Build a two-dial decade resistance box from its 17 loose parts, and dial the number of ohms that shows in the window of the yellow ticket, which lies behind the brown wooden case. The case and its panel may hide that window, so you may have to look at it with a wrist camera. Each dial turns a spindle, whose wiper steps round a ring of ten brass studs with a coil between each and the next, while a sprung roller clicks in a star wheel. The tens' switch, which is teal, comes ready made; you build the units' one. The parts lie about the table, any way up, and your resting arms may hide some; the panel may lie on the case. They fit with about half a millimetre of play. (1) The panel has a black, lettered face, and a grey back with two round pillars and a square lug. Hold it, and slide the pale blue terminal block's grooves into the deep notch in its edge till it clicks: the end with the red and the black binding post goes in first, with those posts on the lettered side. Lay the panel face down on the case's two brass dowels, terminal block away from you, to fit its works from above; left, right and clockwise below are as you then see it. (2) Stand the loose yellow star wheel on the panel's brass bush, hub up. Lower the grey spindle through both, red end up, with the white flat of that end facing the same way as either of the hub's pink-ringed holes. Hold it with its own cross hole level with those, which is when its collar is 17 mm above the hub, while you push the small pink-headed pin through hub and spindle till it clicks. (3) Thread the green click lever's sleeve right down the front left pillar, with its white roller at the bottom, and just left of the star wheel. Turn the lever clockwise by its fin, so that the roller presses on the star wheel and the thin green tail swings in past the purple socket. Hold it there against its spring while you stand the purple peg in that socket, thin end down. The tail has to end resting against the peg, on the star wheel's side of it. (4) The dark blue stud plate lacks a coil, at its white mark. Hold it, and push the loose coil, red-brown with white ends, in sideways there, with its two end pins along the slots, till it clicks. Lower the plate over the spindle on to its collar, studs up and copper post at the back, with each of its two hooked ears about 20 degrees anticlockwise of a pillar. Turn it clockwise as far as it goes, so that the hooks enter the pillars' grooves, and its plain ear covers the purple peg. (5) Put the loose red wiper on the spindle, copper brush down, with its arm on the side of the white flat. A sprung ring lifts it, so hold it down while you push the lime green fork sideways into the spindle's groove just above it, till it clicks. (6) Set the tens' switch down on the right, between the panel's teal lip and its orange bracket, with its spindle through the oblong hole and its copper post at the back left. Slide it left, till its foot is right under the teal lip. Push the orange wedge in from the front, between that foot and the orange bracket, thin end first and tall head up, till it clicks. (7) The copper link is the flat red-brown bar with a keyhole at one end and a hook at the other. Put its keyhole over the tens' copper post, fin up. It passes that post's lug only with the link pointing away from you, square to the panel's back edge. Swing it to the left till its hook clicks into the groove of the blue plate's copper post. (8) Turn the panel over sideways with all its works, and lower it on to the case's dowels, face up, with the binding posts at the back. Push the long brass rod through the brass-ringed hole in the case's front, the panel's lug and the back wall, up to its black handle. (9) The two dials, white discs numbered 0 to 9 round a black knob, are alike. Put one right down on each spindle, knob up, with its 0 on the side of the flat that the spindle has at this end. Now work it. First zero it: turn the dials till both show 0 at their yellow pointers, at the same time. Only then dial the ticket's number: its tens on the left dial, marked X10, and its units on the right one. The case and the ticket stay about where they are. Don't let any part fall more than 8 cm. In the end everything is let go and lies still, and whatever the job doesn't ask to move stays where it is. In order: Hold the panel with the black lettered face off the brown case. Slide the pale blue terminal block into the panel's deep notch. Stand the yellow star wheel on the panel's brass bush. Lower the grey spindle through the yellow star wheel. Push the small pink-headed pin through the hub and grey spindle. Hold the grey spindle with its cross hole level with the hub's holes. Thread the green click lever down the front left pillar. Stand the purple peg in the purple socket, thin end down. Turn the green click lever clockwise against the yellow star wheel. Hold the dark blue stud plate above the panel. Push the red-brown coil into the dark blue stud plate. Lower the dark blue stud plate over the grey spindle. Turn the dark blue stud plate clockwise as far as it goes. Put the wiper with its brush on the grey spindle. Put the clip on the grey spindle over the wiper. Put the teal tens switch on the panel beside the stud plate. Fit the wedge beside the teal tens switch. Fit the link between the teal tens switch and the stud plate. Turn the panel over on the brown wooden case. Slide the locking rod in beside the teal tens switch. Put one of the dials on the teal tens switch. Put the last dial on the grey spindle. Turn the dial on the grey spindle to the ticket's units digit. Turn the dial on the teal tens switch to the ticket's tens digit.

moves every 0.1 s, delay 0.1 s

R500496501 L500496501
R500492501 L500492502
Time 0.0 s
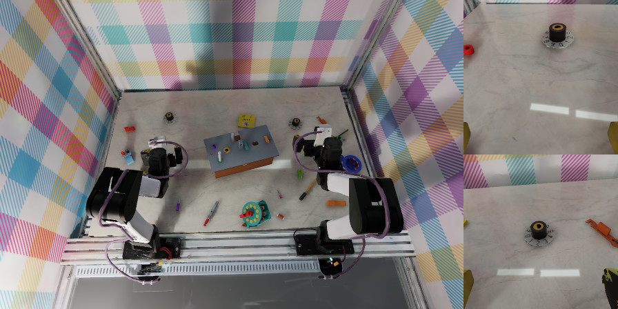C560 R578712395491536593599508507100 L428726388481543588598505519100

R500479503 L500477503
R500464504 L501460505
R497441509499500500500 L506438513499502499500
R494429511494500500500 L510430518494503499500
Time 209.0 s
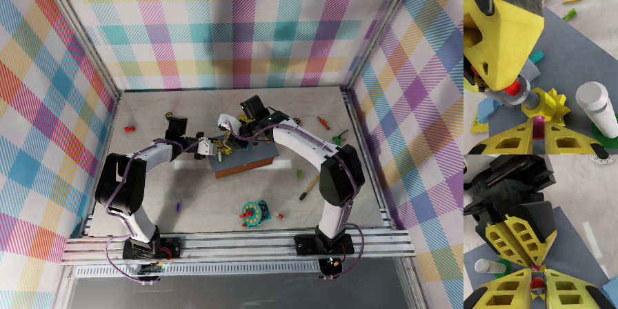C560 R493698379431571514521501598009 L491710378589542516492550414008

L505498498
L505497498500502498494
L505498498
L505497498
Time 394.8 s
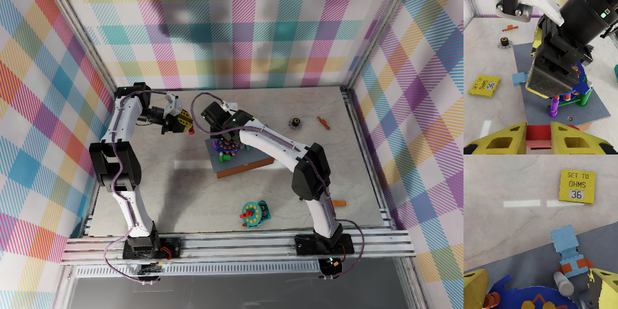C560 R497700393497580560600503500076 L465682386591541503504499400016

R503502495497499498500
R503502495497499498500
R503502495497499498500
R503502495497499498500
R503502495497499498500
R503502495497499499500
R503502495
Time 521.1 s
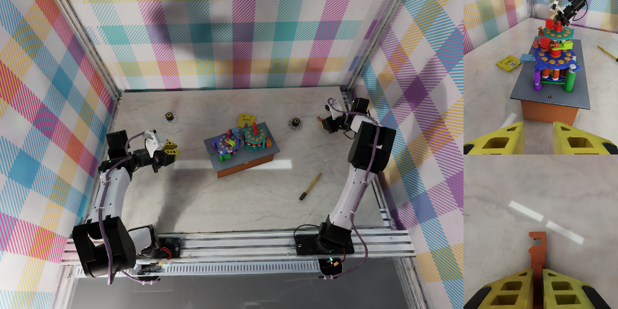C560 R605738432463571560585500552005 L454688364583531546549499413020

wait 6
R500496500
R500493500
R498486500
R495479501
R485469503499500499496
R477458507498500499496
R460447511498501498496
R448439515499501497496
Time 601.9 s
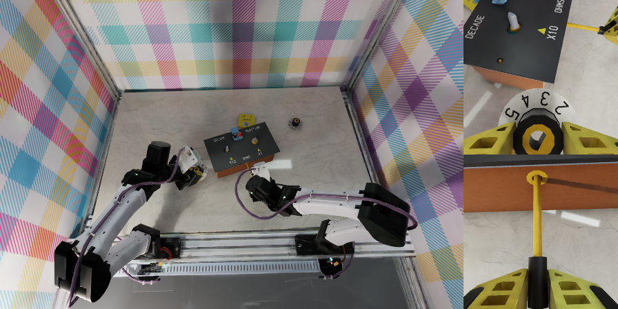C560 R522724350474571566594503534014 L471703351562567541555500417032

R498499501
R498499500
R498499500
R498499500
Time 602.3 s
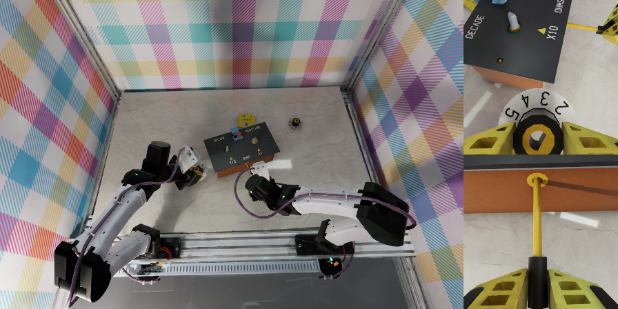C560 R522724351475571566594502534014 L471703351562567541555500417032

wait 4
R499499501
R499499502501500501490
R499499503
R498499504
R497499505
R497499506
R497499507
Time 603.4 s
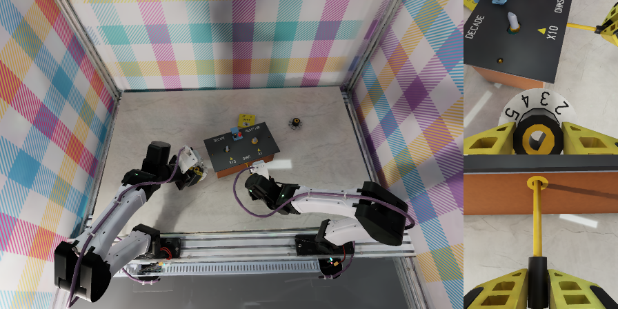C560 R521724352475571566594501534014 L471703351562567541555500417032

R497499507
R497499505
R498499503
R498499502
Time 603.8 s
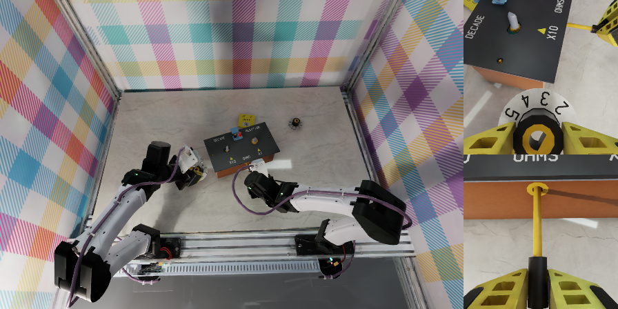C560 R521724353475571566594501534014 L471703351562567541555500417032

R498499502
R498499502
R498499501
R499499501
hold
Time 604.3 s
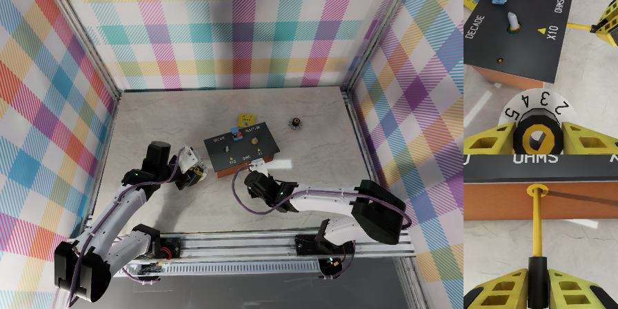C560 R521724353475571566594501534014 L471703351562567541555500417032

R498499503
R498499505
R497499509
R496498512
R495498514
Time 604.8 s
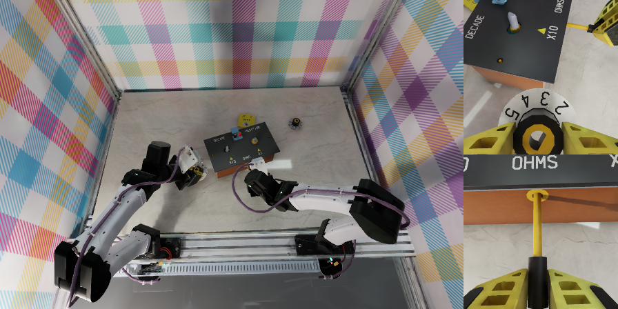C560 R520724356474570566594503534014 L471703351562567541555500417032

R495498515
R495499515
R495498515
R496499511
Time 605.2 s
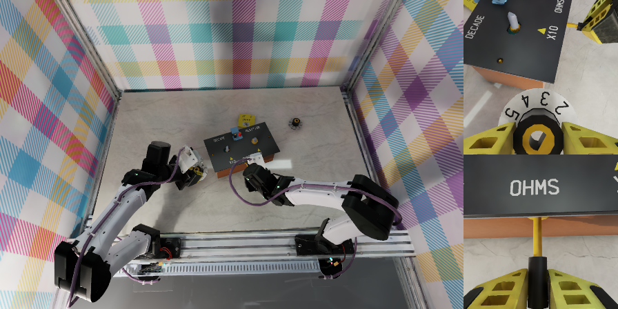C560 R518724360474570566594503534014 L471703351562567541555500417032

R497499509
R497499508
R497499509
R497499509
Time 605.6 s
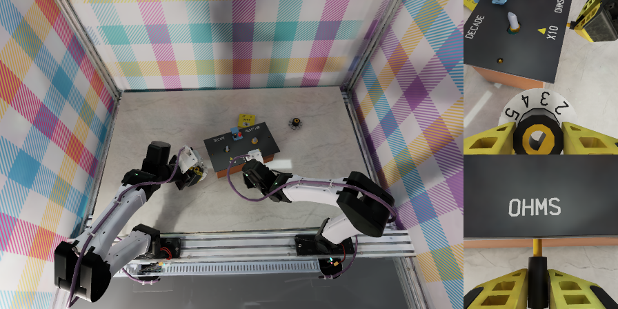C560 R517724363474570566594503534014 L471703351562567541555500417032

R497499509
R498499506
R498499504
R499499501
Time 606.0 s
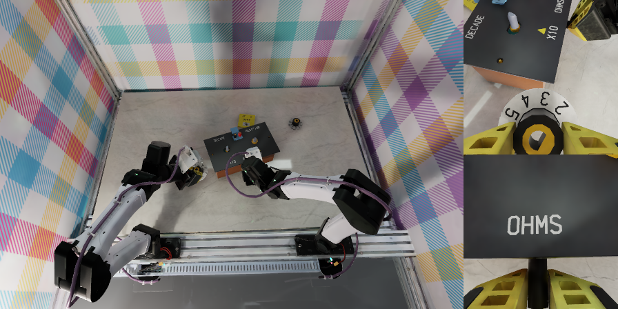C560 R517724365474570566594503534014 L471703351562567541555500417032

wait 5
R500499503
R501500505499501500490
R500500505
R500500505
R500500504
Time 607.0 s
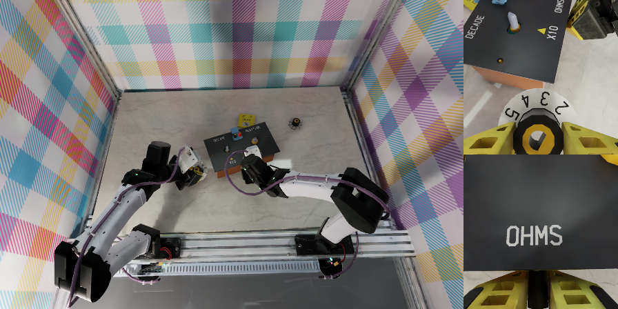C560 R516724367474570566594503534014 L471703351562567541555500417032

R500500504
R500500504
R500500504
R501500503
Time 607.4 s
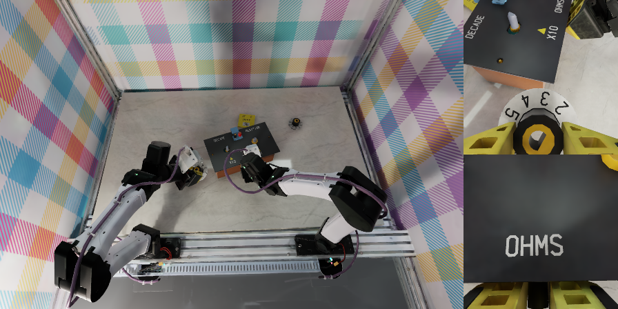C560 R516724368474571566594503534014 L471703351562567541555500417032

R501500503
R501500502
R501500502
R501500503
R501500502
R501500502
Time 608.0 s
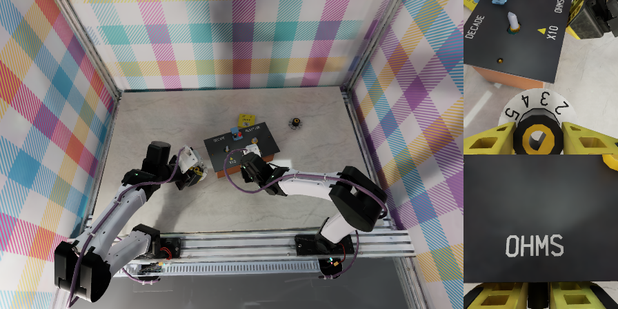C560 R516724368474571565594503534014 L471703351562567541555500417032

R501500502
R501500502
R501500502
R501500502
R500500502
R501500502
R500500501 L501499502498498500490
R500500500500500500490 L501498505496496501490
R500500500500500500516 L502495509492491502490
R500500500500500500516 L503493512488488502490
R500500500500500500514 L503493514485483502490
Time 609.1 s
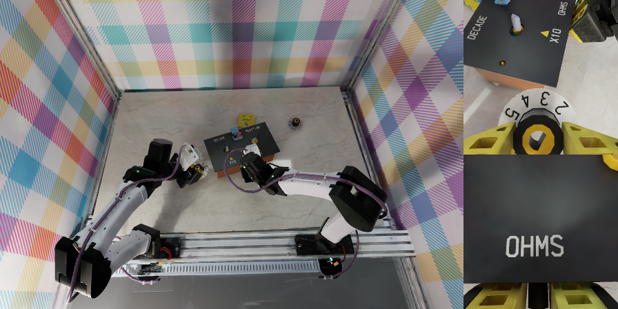C560 R515724368474571566594503534028 L473701353560569540559496419032

R501501498 L502496515482480503490
R502499494 L501498514481478504490
R503498491 L501498514481476505490
R505494485 L500500513481475505490
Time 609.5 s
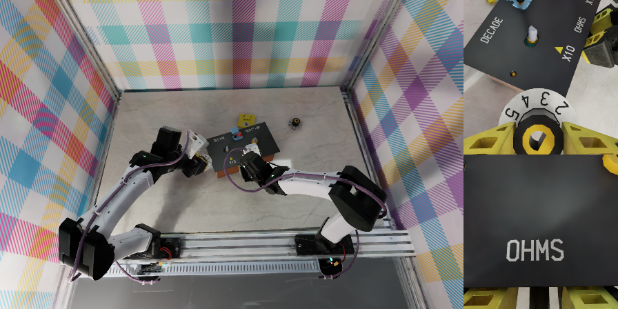C560 R515724368474571565594503534028 L475698359554575539570487429032

R509491481 L500501513482474506490
R511482478 L500502513483473506490
R515479477498502497500 L500502513483472507490
R517475489496505495506 L499503511486474507490
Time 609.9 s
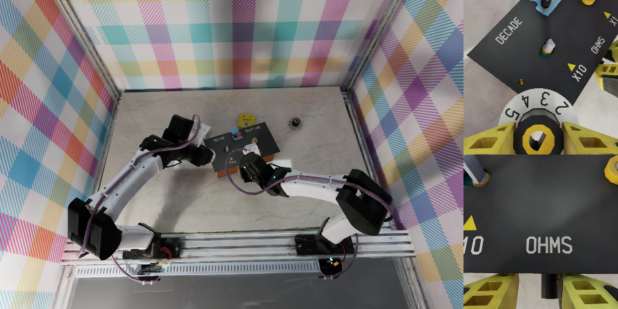C560 R514718365470569566593506536028 L479696365542583537585479451032

R516471501495507493506 L498504509488476508490
R515467510495508493500 L497506506489478508490
R519469513494508491506 L498506506490478508490
R524476513491509489506 L498505507491478508490
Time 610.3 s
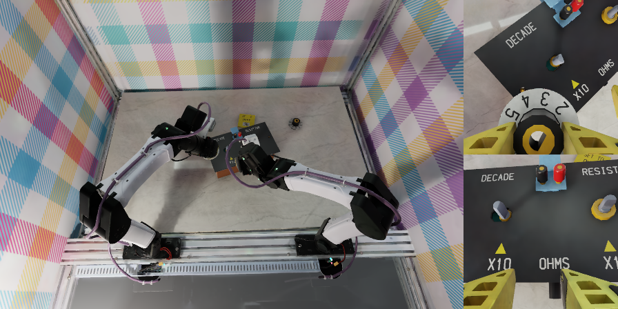C560 R512705369470568567594508534035 L481695369533587536592478468032

R524483511490508488500 L498505506492479508490
R527492513487508487506 L498505506493479508490
R530498515486508487506 L498506506494479509490
R530500518485508488500 L498506506495479509490
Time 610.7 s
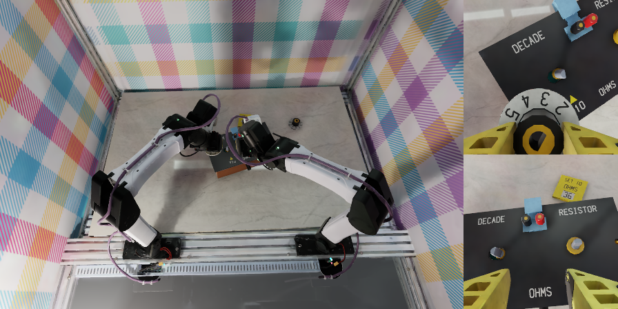C560 R516691380480571567597506523045 L484694373523591535597480488032

R531508518484507489506 L498507505496479510490
R531514518483507490506 L498507505496478510490
R531519518483506490500 L498507505497479510490
R531524517483506491507 L498507505498478511490
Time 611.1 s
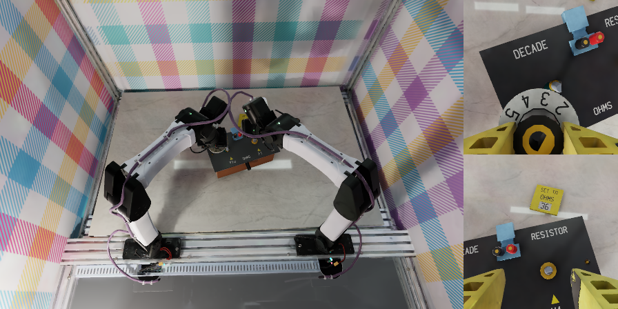C560 R522689391488576564599504514050 L488694375515592535599483503032

R531526516483505492507 L497508504499478511490
R531527515483505493500 L497508504499479511490
R531529514483505494500 L496508503500479511490
R531530513484505495500 L495508503501480512490
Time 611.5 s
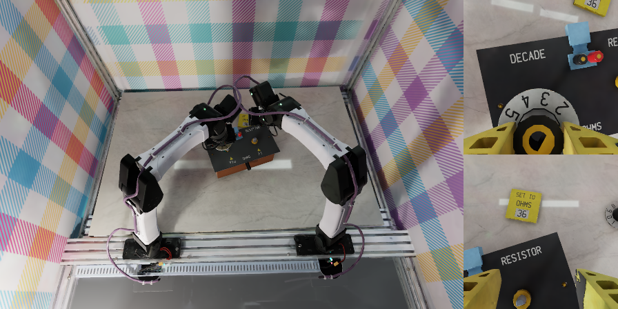C560 R530693403496582557600502504056 L492695378505593537597487520032

R531531510484505495500 L494507501501481512490
R532532509484505496500 L494508500502482512490
R532532508484505497500 L493508500502483511490
R532533507484505497500 L492508500502485511490
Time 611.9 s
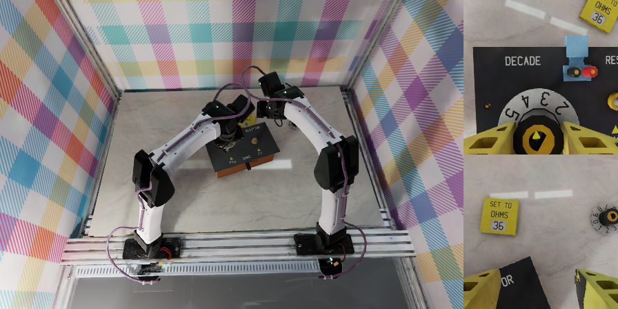C560 R539699414501586551600501496056 L495695380496592539593489534032

R533534505484505497500 L491509500503486511490
R533535503484505498500 L491509500503487511490
R533535500484505498500 L491510499503488511490
R534536499484505499500 L492512499502490511490
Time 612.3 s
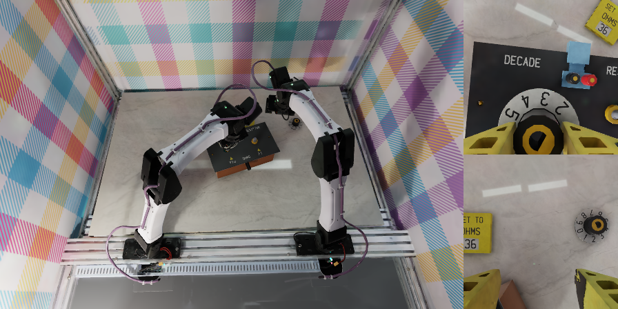C560 R550706422505589545599501488056 L497697381490591540589491544032

R534537497484505500500 L491515499502492510490
R531536494484504500500 L490516499502493510490
R529535492485504500500 L488517499501495510490
R524533489485503500500 L488520499501496510490
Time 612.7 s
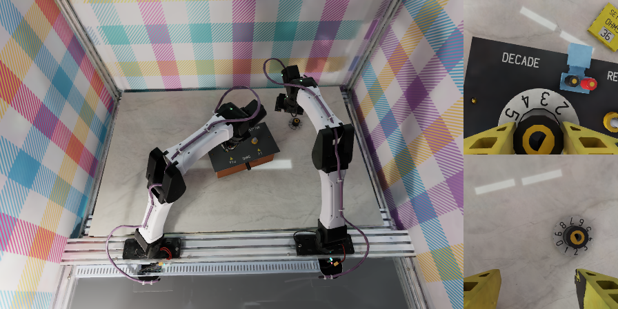C560 R561713428507592539598501481056 L498698381486590542586491549032

R519530487486502500500 L488522498500497510490
R516527486487501501500 L489518499500498509490
R513525484487501501500 L491513500501498508490
R511522484488501500500 L491511500501498508490
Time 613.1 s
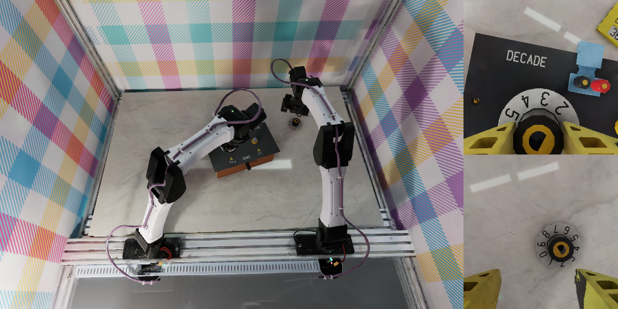C560 R568719430507594535597502476056 L498701381484590541586493551032

R508521484488501500500 L490511499501498508490
R505519482488500500500 L490511499500498508490
R505519481488500500500 L490510498500498508490
R506519480488500500500 L491508499500499507490
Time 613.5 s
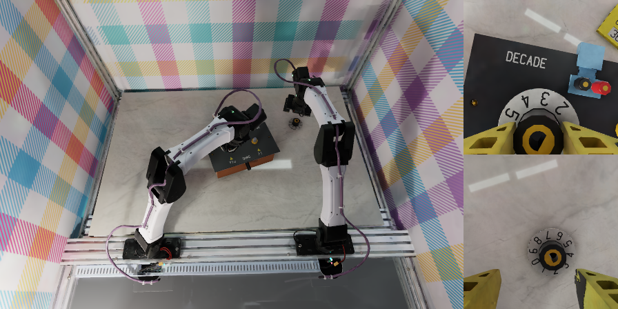C560 R571721432507594534597502475056 L497702381482589541585493551032

R507519481488500500500 L493507498500499506490
R507520481488501500500 L495505499499500504490
R505519481489500500500 L497502499
R502517480489500500500 L498500498
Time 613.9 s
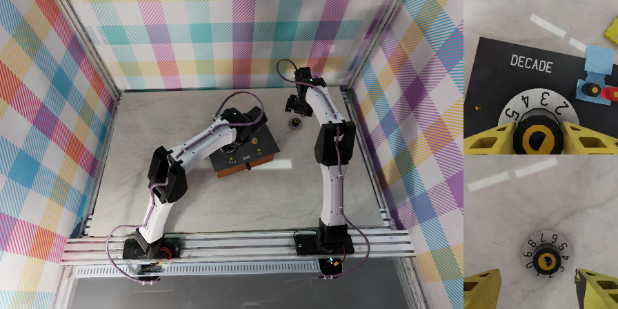C560 R573722432507594533596502474056 L496704381478588542585497552032

R500516480489499500500 L498499498
R500516480489499500500 L498499498
R500516480489499500500 L498499499
R500516480489500500500
